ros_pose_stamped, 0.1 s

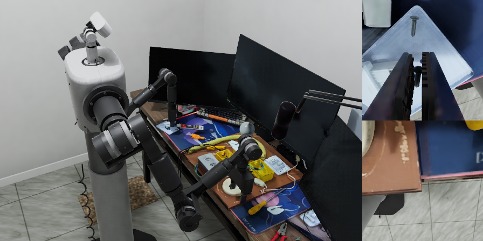R 471 -416 97, -2 0 -100, 2 -100 0, 80. L 419 238 47, 0 0 -100, -34 -94 0, 6. Camera -205 -1456 1307, 31 77 -56, 93 -37 0
right_pose: {position: {x: 0.4713, y: -0.4155, z: 0.0970}, orientation: {x: -1.000, y: -0.008, z: 0.012, w: 0.001}}
right_gripper: {position: 0.0800}
left_pose: {position: {x: 0.4188, y: 0.2383, z: 0.0472}, orientation: {x: 0.985, y: -0.172, z: 0.000, w: 0.001}}
left_gripper: {position: 0.0057}

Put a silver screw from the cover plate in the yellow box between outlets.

right_pose: {position: {x: 0.4715, y: -0.4155, z: 0.0970}, orientation: {x: -1.000, y: -0.008, z: 0.011, w: 0.000}}
left_pose: {position: {x: 0.4190, y: 0.2358, z: 0.0561}, orientation: {x: 0.984, y: -0.180, z: 0.003, w: 0.003}}
left_gripper: {position: 0.0004}
